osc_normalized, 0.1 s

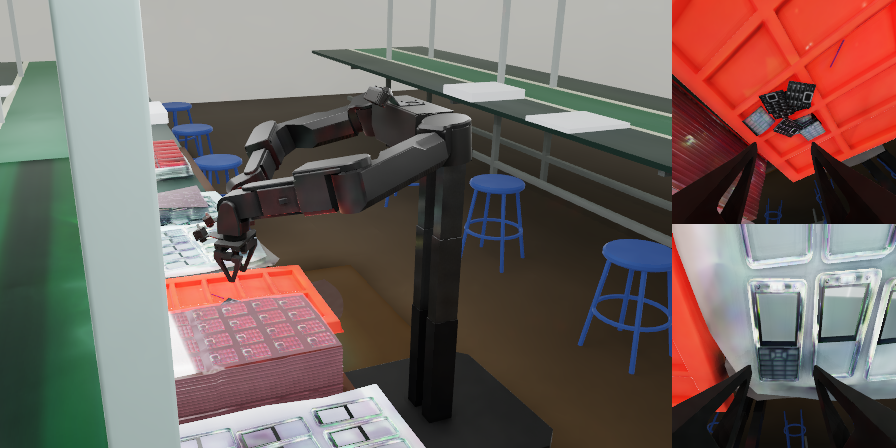R 551 -193 58, 1 0 -100, -1 -100 0, 73. L 650 161 134, 0 0 -100, -62 -78 0, 62. Base. Camera 1004 1657 812, -35 -87 -34, -93 38 0

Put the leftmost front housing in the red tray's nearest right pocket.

[0.008, 0.003, -0.002, -0.001, -0.005, 0.001, -0.47, 0.000, 0.000, 0.000, 0.000, 0.000, 0.000, -0.25, 0.000, 0.000, 0.000]
